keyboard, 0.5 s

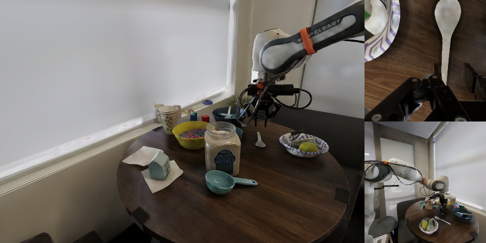R 298 324 692, 1 100 -2, -95 1 30, 34. Camera 393, -3 38 92, 100 8 0

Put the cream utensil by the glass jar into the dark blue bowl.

> f35
